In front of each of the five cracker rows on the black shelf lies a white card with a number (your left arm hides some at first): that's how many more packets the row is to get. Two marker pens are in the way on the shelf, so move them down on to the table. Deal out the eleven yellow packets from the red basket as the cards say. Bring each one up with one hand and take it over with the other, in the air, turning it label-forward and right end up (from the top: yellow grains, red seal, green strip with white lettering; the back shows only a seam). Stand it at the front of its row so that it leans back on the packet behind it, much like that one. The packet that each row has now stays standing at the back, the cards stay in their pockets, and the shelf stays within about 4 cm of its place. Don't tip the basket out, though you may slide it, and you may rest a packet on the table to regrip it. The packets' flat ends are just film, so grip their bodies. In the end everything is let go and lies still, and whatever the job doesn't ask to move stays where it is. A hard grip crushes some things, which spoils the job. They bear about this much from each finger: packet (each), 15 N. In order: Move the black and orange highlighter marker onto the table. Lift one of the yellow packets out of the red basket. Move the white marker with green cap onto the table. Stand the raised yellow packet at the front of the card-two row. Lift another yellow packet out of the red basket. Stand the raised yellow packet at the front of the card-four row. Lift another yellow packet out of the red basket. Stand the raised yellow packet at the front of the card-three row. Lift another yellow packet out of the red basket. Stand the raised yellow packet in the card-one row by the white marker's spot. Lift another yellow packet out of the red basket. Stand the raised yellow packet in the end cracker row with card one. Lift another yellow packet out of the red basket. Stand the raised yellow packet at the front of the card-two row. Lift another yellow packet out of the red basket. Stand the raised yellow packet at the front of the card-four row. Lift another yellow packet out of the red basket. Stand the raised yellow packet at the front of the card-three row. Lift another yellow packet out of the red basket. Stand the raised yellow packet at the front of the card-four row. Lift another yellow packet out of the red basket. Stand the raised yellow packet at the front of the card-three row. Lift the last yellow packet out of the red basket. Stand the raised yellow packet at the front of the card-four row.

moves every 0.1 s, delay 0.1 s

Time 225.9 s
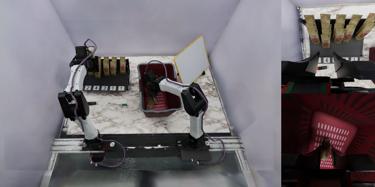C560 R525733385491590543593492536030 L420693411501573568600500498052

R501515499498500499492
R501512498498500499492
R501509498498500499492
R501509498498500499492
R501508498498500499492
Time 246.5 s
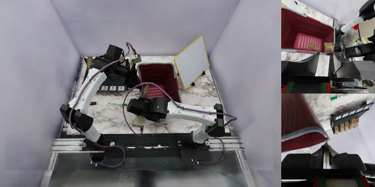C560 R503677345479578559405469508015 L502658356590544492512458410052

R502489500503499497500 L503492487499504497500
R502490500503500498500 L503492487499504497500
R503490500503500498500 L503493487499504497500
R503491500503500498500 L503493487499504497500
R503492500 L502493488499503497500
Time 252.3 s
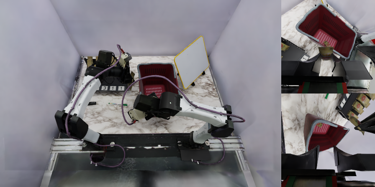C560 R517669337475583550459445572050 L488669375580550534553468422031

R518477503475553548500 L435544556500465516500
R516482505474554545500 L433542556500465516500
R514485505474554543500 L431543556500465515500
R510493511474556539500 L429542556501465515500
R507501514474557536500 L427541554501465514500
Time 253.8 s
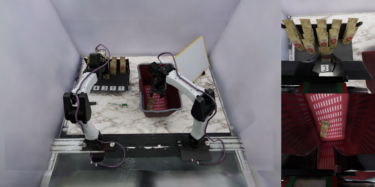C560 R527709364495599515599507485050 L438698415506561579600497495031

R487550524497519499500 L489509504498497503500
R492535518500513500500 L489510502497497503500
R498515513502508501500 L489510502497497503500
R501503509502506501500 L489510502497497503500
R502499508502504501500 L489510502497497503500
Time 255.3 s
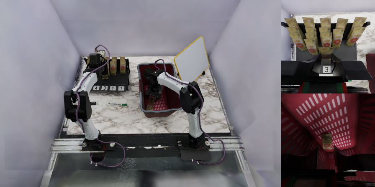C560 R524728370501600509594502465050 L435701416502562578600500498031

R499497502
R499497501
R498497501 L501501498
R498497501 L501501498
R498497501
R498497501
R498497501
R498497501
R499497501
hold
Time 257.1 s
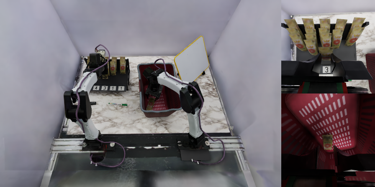C560 R523728372500599511594504465050 L436701417503562579600499497031

R503538493495500500500 L502521521498503499500
R504532492494500499495 L500515516497502500500
R504528492494500499495 L500508514496501500500
R504523492494500499492 L500504512496501500500
R504520492494500499492 L500506510496501500500
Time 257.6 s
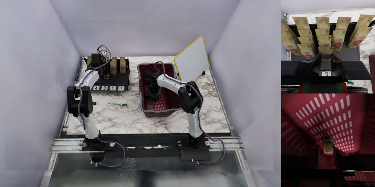C560 R523733372499599512594505465045 L436707422505565576600499495031

R505519491494500499492 L500508507497501500500
R505519491494500499492 L500508505
R505519491494500499492 L500507505
R504517492495500499492 L500505506
R503515493495500499492 L500504506500501500522
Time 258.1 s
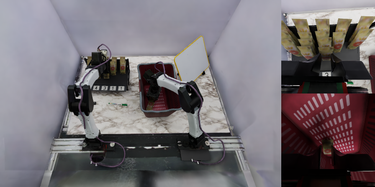C560 R524735371499599511593505464030 L436707422505566575600499495031

R501513493496499498492 L500505506500501500522
R500512494497499498492 L500505505499501500517
R500512494497499498492 L500504505
R500511495497499499492 L500502504
R500511495497499499492
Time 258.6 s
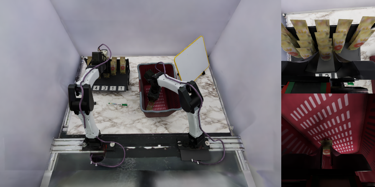C560 R524735371499600510593504464022 L436708424505567574600499494052

R500511495497499499492
R500511495498499498493
R501512495498499498495
R501511495498499497500
R501512496498500497500
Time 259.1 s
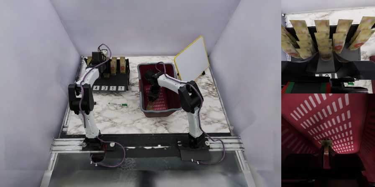C560 R524735371498600509593505464014 L436709424505567574600499494052

R501511496498500497500
R502511496498500497500
R503502495498500497500 L500498494
R504493493497500497500 L500496488498500500500
R504479492497500497500 L500486476
R505465491497500497500 L499476466497500500500
R503444496501503502500 L499461459
R499425504506506508500 L499451458
R496403516515511518500 L499459468502500500500
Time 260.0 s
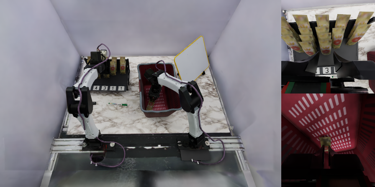C560 R525730370500600505593502464012 L436703417505569572600499494052

R496383525522515527500 L499475477501500500500
R499374533529519530500 L498492488500499500500
R500374535532522530500 L498501495499498500500
R485383538535524529500 L497501498500497500500
R469389542538526529500 L496500500501497500500
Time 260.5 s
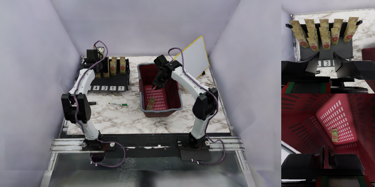C560 R525694379477591534579538452012 L436693413505566575600499494052

R449406540539527526500 L496500500501497499500
R435417535540527523500 L497500500501497499500
R441441518531518516500 L498500500
R457460509521511510500
R483472511513509507500
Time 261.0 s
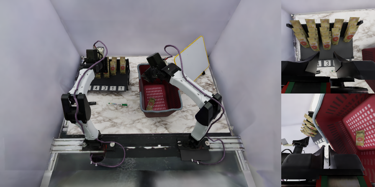C560 R506679385470572563561565455012 L435693413505566575600499494052

R498478513509509504500
R500478511508507504500
R500475508508505504500
R500475508508504505500
R499475508508504505500
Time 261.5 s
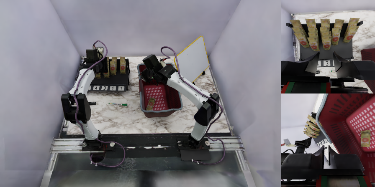C560 R504679386473569567559567454012 L435693413504566575600498496052

R499476506507503505500
R500479504506502504500
R500481502504501503500 L500498500
R500485500503500502500 L500497500
R500488498 L501497500
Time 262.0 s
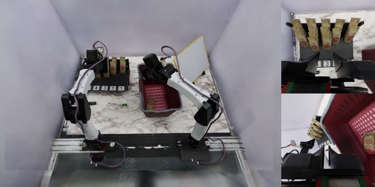C560 R503675389474565571556571456012 L435694413504566575600498497052

R501494496 L501497499
R501498496 L501497499
R500501497 L500497499
R500503497 L500498499
R500504498 L500497499
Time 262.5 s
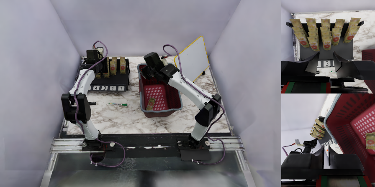C560 R504672389473563573554573457012 L435694413504566575600498497052

R500504498 L501498499
R500504498
R500504498
R499504498
R499504498
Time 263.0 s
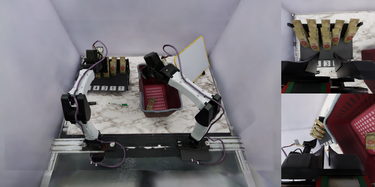C560 R504672389473563573554572457012 L435693413504565575600498497052

R499503498
R500503499
R500502500
hold
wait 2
R509513493494496495538
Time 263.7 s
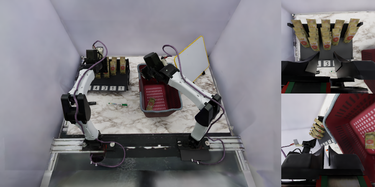C560 R504672389473564572555572457012 L435693413504566575600498497052

R519525486489492490538
R537545476479487482529
R552561469472483476500
R555578466467480473500
R549590462463478472500
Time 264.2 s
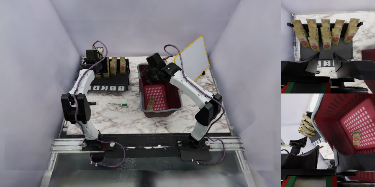C560 R512681383476577559568557453050 L435693413504566575600498497052

R531599461462475473500
R519606463462475474500
R515602469467478477500
R515591475473483481500
R513565482482489488500
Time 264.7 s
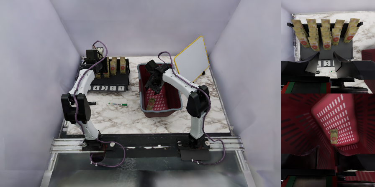C560 R521713374493598521590516459050 L435693413504566575600498497052

R510544489489494493500
R508526492493497496500
R507517495495499497500
R506515495495500498500
R507515495495500497500
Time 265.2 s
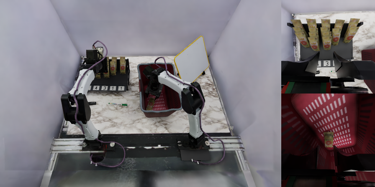C560 R523723371498599511593505465050 L435693413504566575600498497052

R507515495495500497500
R507515495495500497500
R507515495495500497500
R506514495495500498500
R505511496496500498500
R503504499
hold
R500498500
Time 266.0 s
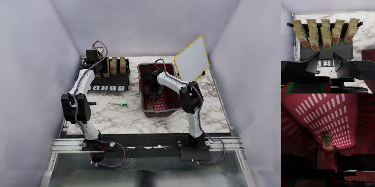C560 R524728370501600507594502465050 L435693413504566575600498497052

R500498500
R500498500
R500498500
R500498500
R500498500
R500498500
R500498500
R500498500
R498502502502502501500
R496505504503503502500
R496515505503504502500
R496523504503504502500
R497525503502504502500
R498525501501503501500
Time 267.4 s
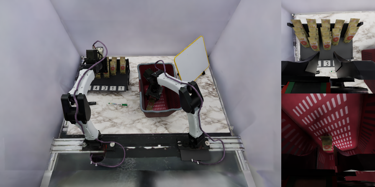C560 R524731370500600508593503464050 L435693413504566575600498497052

R498518502500502501495
R499514501500502500495
R499511500499501500492
R500509500499501499492
R500508500499501499492
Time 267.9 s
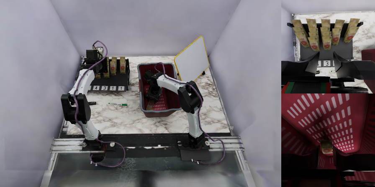C560 R524735370500600508593503464041 L435693413504566575600498497052

R500508500499501499492
R500507500500501500492
R500506500500501500492
R500506500500501500492
R500505500500501500492
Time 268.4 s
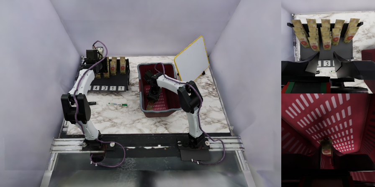C560 R524736369500600508593503464030 L435693412504566575600498497052

R500505499499501499492
R501504499499501499492
R501504499499501499492
R500504499499501499492
R500504499499501499495
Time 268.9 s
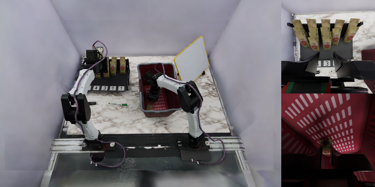C560 R524736369500600508593503464025 L435693412504566575600498497052

R501503499499501499506
R500503499
R500503499
R500503500
R500503500
R500503500
R500503500
R500503500
R500503500
R500503500
R500503500
R500503500
R500503500
R500503500
R500504500500500500519
R500504500500500500519
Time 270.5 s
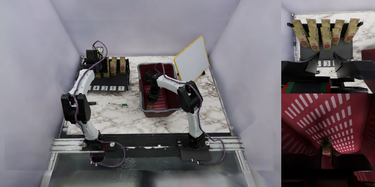C560 R524736369500600507593503463027 L435693412504566575600498497052

R500504500500500500515
R499498501
R500500501
R500502501
R500502500
R501502499
R501502499500500500495
R501502499500500500495
R501502499500500500492
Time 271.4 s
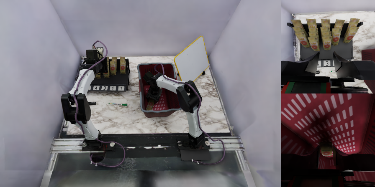C560 R524738369500600506593502463041 L435693412504566575600498497052

R500502500501500500492
R499502500501500500492
R498502500501499500492
R497502501502499501492
R497502501502499501492
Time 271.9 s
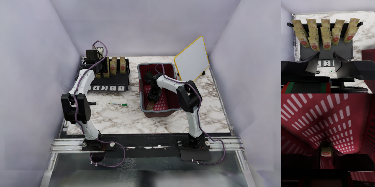C560 R525738369501600505592501462031 L435693412504566575600498497052

R497502501502499501492
R497502501502499501495
R497502501502499501495
R497502501502499501506
R497502501
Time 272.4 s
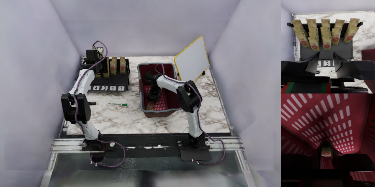C560 R525738369501600505592501462031 L435693412504566575600498497052

R497502501
R497502501
R497502501
R497502501
R497502501
R497502501
R497502501
R497502501
R497502501
R497502501
R497502501
R497493500
R498484499501499500500
R500470497
R501456496500500500500
R499434500503501505500
R497416505507503509500
R499396510513506516500
R503381514518510522500
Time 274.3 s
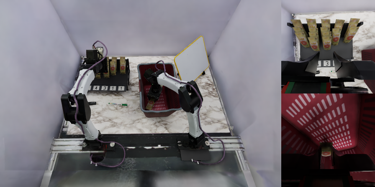C560 R525729369500600505592501460031 L435693412504566575600498497052

R504374521525514525500
R502375525529517525500
R484382528534519526500
R468387532538522527500
R448403529541523525500
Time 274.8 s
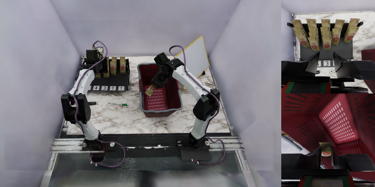C560 R525693379480592534578536448031 L435693412504566575600498497052

R430410525545523525500
R435438510536515517500
R451462499526510511500
R481473501517508506500
R498474506513507504500
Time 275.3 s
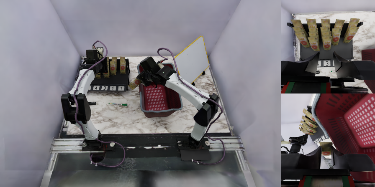C560 R501680380474573563563562454031 L435693412504566575600498497052

R503470508511505505500
R502470506510503505500
R502471504508502505500
R502472502508501504500
R502473501507501504500
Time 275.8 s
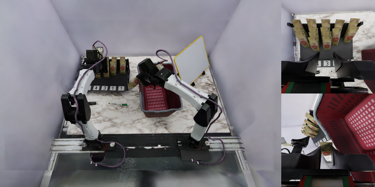C560 R501680382477570568561565454031 L435693412504566575600498497052

R502475500506501504500
R502480500505500503500
R500488500503500502500
R498496500
R497502500
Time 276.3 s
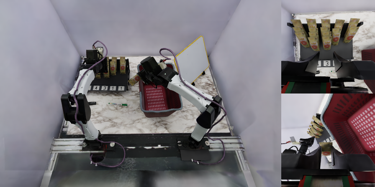C560 R502673383476564573557570457031 L435693412504566575600498497052

R497503499
R497503499
R497503499
R498503499
R498503500
R499504500
R499505500
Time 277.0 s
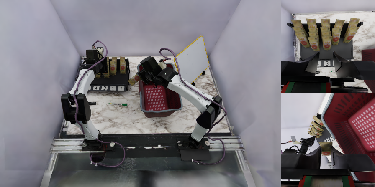C560 R502672383475564573557571458031 L435693412504566575600498497052

R499506500
R499506500
R500505499
R500503499
hold
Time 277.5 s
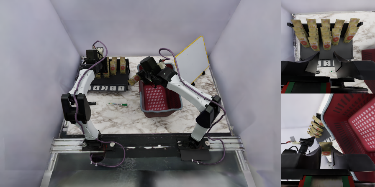C560 R502673383476564573557570457031 L435693412504566575600498497052

hold
R498495506503503502500 L505491499503494495509
R496490513506507505500 L511483497506488489509
R492472526514516513500 L525461485511480476507
R488453539522525521500 L539438474518475465500
R486440546528532530500 L548410466525473456500
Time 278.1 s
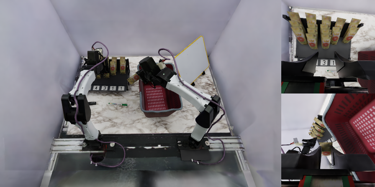C560 R500671386479558579551575458031 L440693408503566575598485510060

R486432548532536535500 L550393463531472450500
R489432541532536539500 L546392464531473445500
R492432534531535541500 L543403463529476442500
R493437520528530541500 L542411466526481440500
R495439510525526540500 L540414469524484439500
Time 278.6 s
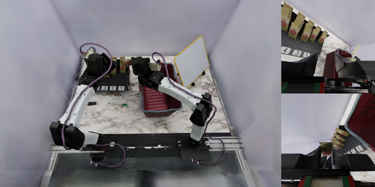C560 R492655398494527596512596474031 L458662393509538592573435520060

R496452501519519532500 L536423481521489447500
R497464497514513525500 L531433491518493454500
R501479498508507515500 L520457502512495470500
R502490500504504508500 L513474508507497482500
R503495502502502504500 L507485508505498491500
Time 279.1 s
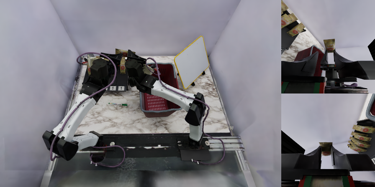C560 R488643398506509599481598492031 L474643387514515598529405511060

R502498502501501503500 L504488506504499495500
R502498502501501503500 L502483501505499496500
R502498502501501503500 L502481499506499496500
R502498502 L501481499506499496500
R502498502 L502481499506500496500
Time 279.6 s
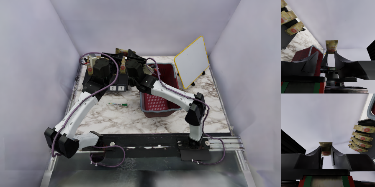C560 R488643398506509599481598493031 L474645389513517598528405512060

R501499502 L501481499506500496500
R501499502 L501483499505500497500
R501501502 L501486499504500498500
R501501502 L500489499503500498500
R501502501 L499491499
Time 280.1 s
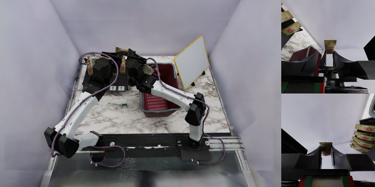C560 R488642398506508600478597494031 L475642389514513598526404509060

R500502501 L499495499
R500502500 L499498499
R500502501
R500502500
hold
L502498506501498500500
L506496512502497499500
L511497521502497499500
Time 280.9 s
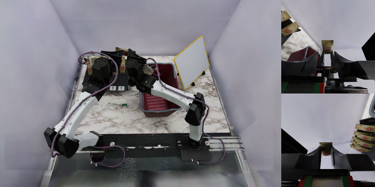C560 R488642398506508600478597494031 L475639390513510599524403506060

L517503529
L516510527
L513513522
L508509512499500501495
L504503506500500500495
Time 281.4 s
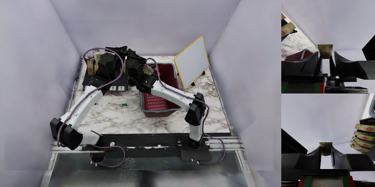C560 R488642398506508600478597494031 L479640397511510599524403507060

L503501504500500500492
L503503504499500500492
L503504504499500501492
L503506504499500501492
L503507503498500501492
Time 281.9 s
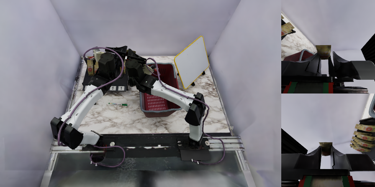C560 R488642398506508599478597494031 L480639398511508599523403506048

L502506502499500501492
L502504501499500501492
L501502500500500500492
L500501500500500500492
L500501500500501500492
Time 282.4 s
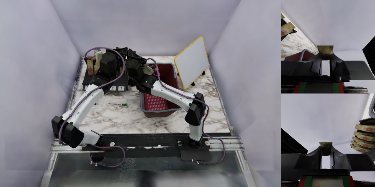C560 R489642399507508599477597494031 L480641399511510599524403507035

L500500499500501500492
L500500499500501500492
R499501500 L500501499500501500492
R499501500 L500501499500500500495
R501501498499499499522 L500500500500501500506
